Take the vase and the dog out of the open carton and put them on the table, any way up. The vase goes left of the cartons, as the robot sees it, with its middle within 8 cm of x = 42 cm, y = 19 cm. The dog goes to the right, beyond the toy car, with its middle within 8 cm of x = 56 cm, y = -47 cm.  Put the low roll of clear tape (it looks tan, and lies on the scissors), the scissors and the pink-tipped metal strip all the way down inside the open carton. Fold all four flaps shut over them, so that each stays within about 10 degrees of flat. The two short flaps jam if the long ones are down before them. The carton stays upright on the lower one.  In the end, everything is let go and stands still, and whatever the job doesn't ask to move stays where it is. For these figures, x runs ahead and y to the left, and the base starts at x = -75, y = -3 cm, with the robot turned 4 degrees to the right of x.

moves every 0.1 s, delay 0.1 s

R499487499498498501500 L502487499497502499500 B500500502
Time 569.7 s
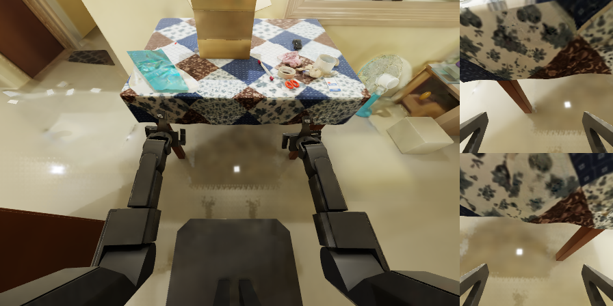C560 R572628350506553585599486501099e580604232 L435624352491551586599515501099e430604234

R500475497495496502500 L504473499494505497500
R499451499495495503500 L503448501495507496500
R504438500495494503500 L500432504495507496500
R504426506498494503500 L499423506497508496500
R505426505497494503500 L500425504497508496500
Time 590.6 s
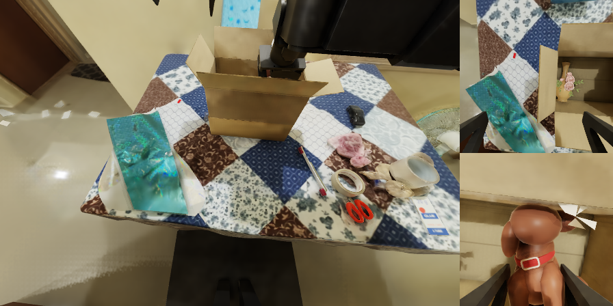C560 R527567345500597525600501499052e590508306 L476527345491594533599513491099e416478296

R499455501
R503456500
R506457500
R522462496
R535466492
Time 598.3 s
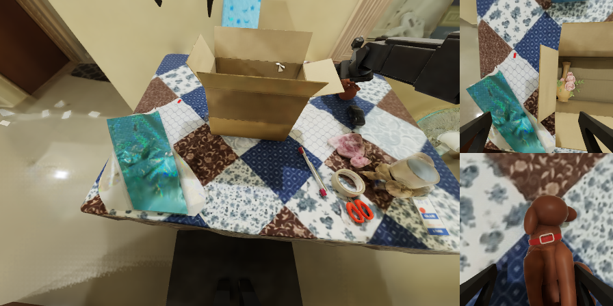C560 R614592392517585550599486490081e607521297 L476527345490594533599513491091e417478296

R505462493 L504507500499500501490e509488497
R502456491 L503501503502500503495
R504466496 L504501500
R502477489500493497500 L504506500499500501491
R502484478497488495500 L505508500499500501491e511490499
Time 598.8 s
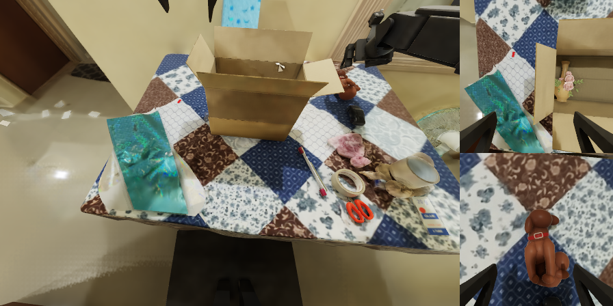C560 R614579390516585551599486491081e613513291 L477529345490594532599514491079e419475296

R504486471497485495494e528491471 L506510500498500502485e514488499
R504488472498483495494e527494471 L504504503501500504491
R499496471497482497492 L506504503500499501486
R498500469497482495500 L506508501499499501491
R500499469497483495495 L507511501499499502493e514494501
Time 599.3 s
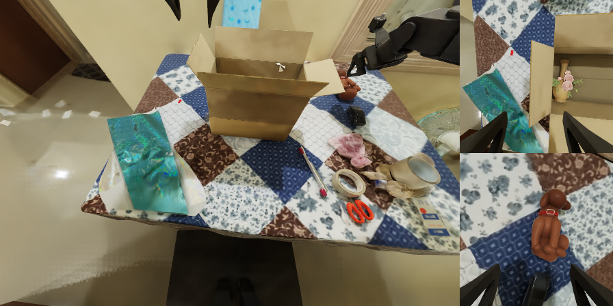C560 R612577376507587549595479522073e624510281 L479532345488594531598515492055e424473296

R501499468497483495500 L508514500498500502500e517494502
R503499469497483494494 L506510501499500504500
R502500468497482495495 L507506502
R501500469497483495494 L508510501499499502500
R502500469497484495500 L509513499498499502500
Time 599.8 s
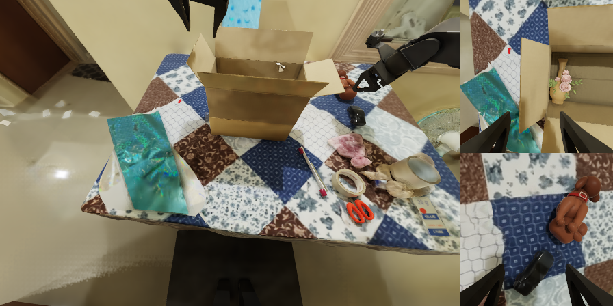C560 R609579361498590544580475554064e631508270 L482536345486594529598517492051e429472298

R501500469497483495494e512501477 L509516499497500502495
R502500469497483495500e512502477 L508518499496500502495
R501500470498484496494 L507518500496499502495
R500504468497483495500 L508517499497499502500
R499503468496483496494 L508517499497499502500
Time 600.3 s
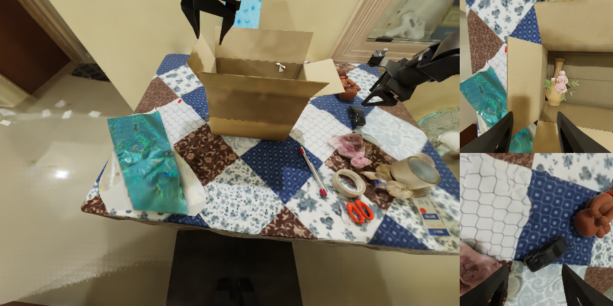C560 R607581345493593536556473579055e636507261 L486540345483595527598520492045e434473300

R500501470497483495500 L508518498497500502500
R502500471498483495494 L507517499497499502500
R500501469497483496500 L507517499497499502500
R501502469497483495494 L508517499497499502500
R500501469497483495500 L508518498497499502500
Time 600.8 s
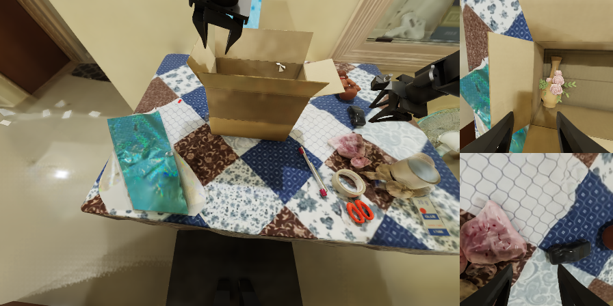C560 R605583330489596527524476594046e638507254 L489545345480595525597522493044e439475303

R498501470497483495494 L508518498496499502500
R496501472497483495500 L508517499496500502500
R492501473497483496494 L508516500497499502500
R491500475498483496500 L508517499497499502500
R488500474498482495500 L507516498497500502500
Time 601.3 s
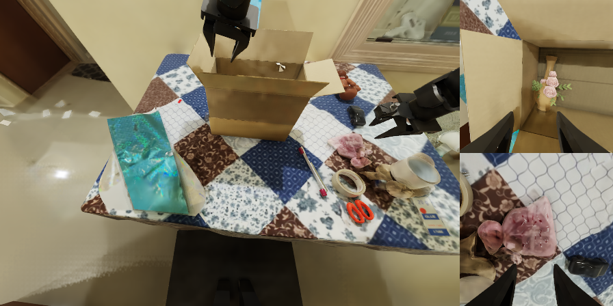C560 R602585315489598516490483598038e640507250 L493550345477595523597525493044e444478305

R485500474498482495500 L505515498
R479500476497481496500 L504513499
R477500477497481496500 L505513499
R474501480498481496500e497504511 L506513499498499501500
R472502481498482496500e496504515 L506512499
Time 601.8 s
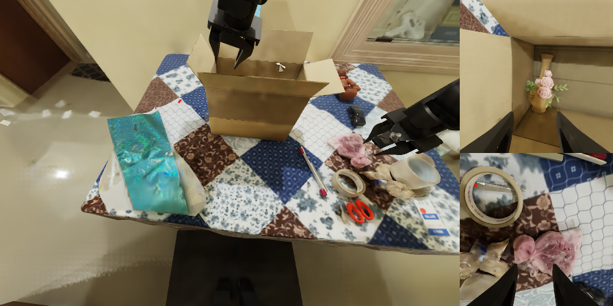C560 R593586302493600507459491591037e639507250 L495553345476595521596526493044e447480306

R481503487498488497500 L504511499
R485502489498490498500 L502511499
R488503489498491498500 L502510499
R487503489498491497500 L503510499
R490504490498492497500 L504509499
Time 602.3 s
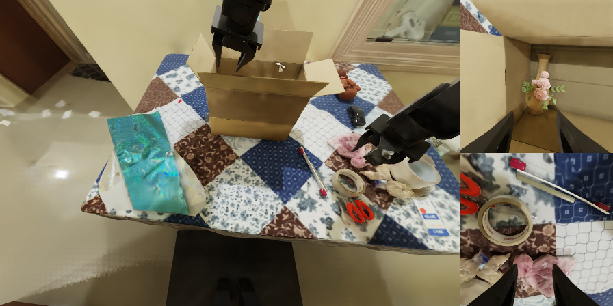C560 R584587296496600504441495581037e638508256 L496555345476595520596526494044e449482307

R493504491498494498500 L503509499
R496503493498496498500 L503509499
R497504493498496498500 L503509499e508503501
R495503494498496499500 L503509499499500501500e508503501
R495503493499496499500e495492508 L502507500
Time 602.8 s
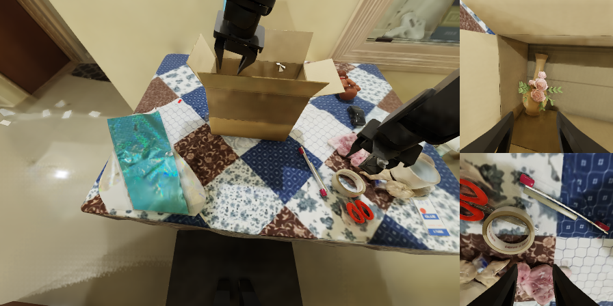C560 R580587293498600501434498575037e636507260 L497557345476595519596526494044e450482307

R496503493499496498500e495491509 L503505501
R500499498500496497500 L503506500
L502506499
R502499502 L502506499
R503499502 L501506499
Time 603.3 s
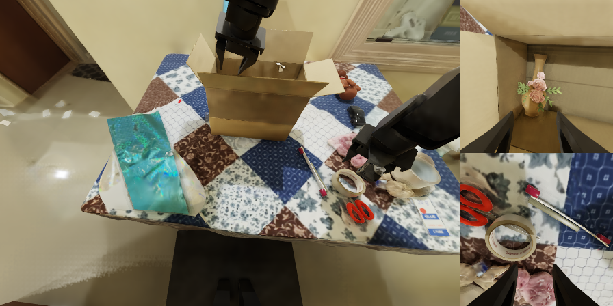C560 R578588291500600499430500572037e634506263 L497558345475595519596526494044e451483307

R503499502 L501506499
R502499501 L501505499
L501503500
hold
hold
hold
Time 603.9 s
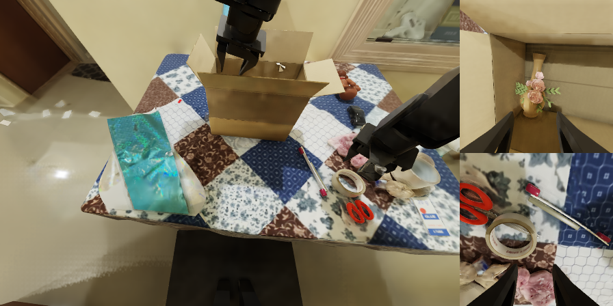C560 R578588291500600499430501572037e634506264 L498559345475595519596527493044e452485308

hold
R501512500 L496513499
R501524500 L492525499499500501500
R500531495 L490532496
R499527496 L489526498
R499521499499501501500 L489519498
R500516500 L491512498
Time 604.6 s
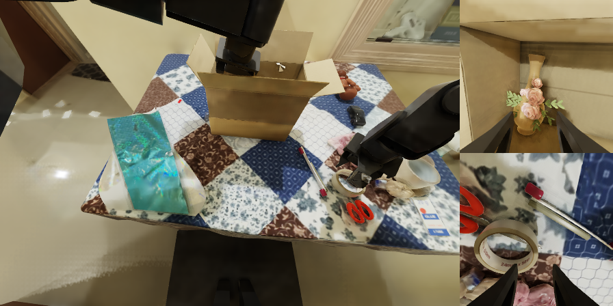C560 R578598291500600500430499571037e634510265 L495570346474595519596528494044e451492311

R501514499 L493511497
R501513500 L494509497
R501513500 L493510496
R501512499 L493509497
R501512499 L494508497
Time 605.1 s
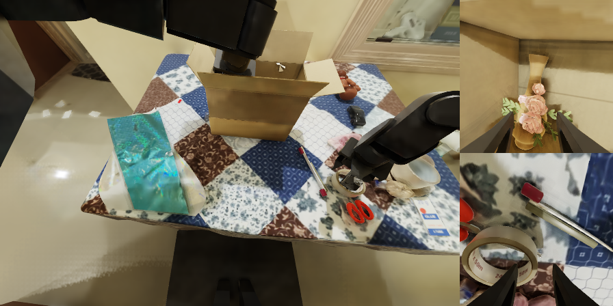C560 R578602291499600501430499571037e634512266 L494574345474595519596528494044e450495312

R501512499 L493508497
R501512499 L493508497
R501509499 L494505497
R501507498 L495502497
R501506499 L496500498
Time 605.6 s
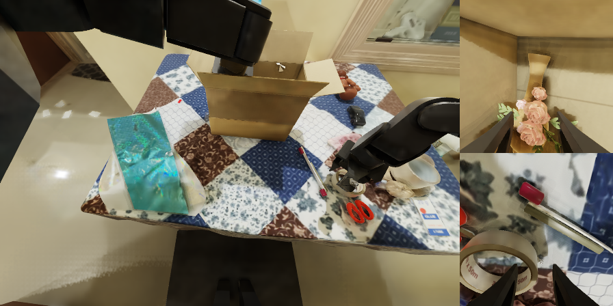C560 R578604291499600500430499571037e633514267 L493577345474595519596528494044e449498312

R501506499499501500494 L496500498500500500494
R501504500499501500494 L497500499500499500494
R500502501500501500488 L499500499500500500488
R500501500500500500488 L500500499499500500488
R500501499500500500488 L500500499500500500488
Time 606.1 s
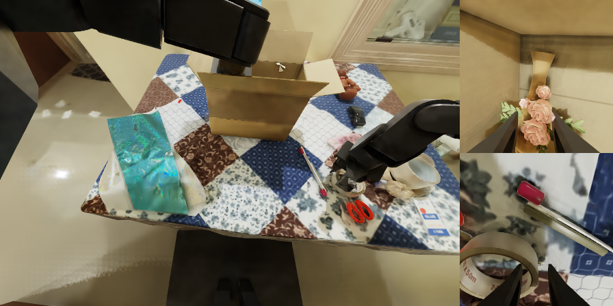C560 R579606291499600500431500572024e633514267 L492577345474595519596528494032e448498312

R500500499500500500488 L500500500500500500488
R500500499500500500490 L501500499499500500488
R500500500500500500493 L501500500500500500494
R500500499500500500494 L500500501500500500494
R499500500500500500495 L501500500500500500494
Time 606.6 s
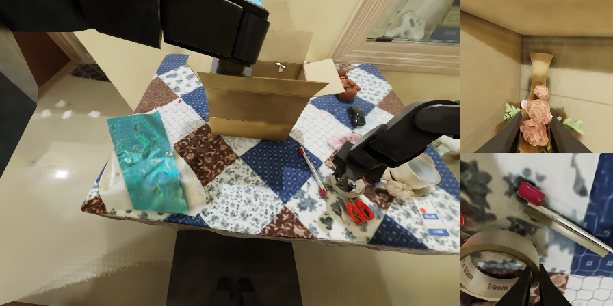C560 R579606291499600500431500572008e633514267 L492577345474595519596528494027e448498312

R500500499500500500495 L500500500500500500504
R499500499500500500504
hold
hold
hold
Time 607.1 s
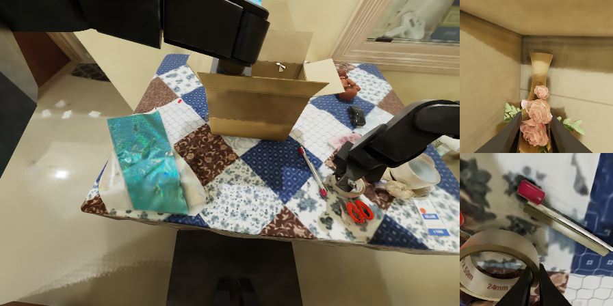C560 R579606291500600500431500572008e633514267 L492577345474595519596528494027e448497312

hold
R497485504 L505487503
R495471508 L509475506
R492455521504500500500 L511463509
R489448525504501500500 L513457511504499500500
R488445531505504500500 L511457510503499500500
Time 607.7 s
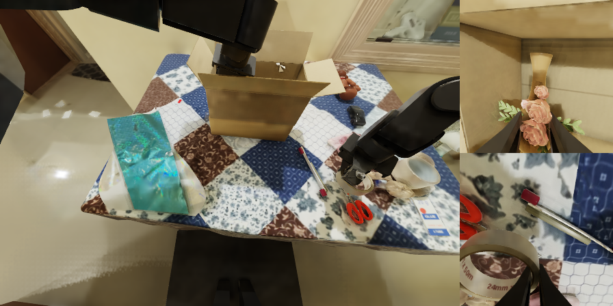C560 R576595291499600495432503574008e632508267 L494570345474595517596528493027e450491310

R489444534505508500500 L510458509
R493445534505509499500 L504453510503499500500
R494445533505509498500 L499449511503499500500
R493445532504510499500 L491444512503498500500
R492445533505510499500 L484441514504497500500
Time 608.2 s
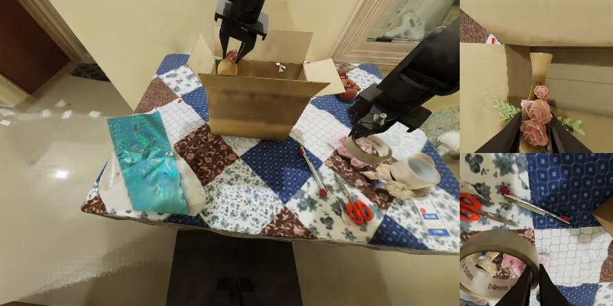C560 R569566304498600498443501582008e625489270 L497547347474595516595528490027e451475303

R493444533505511499500e482466501 L473444514504497498500
R493443532504510498500e481468501 L463448514503497497500
R492453532504509499500 L459465511501498494500
R490460530505508499500 L461478509501499491500
R491466525504508500500 L463487505499501489500
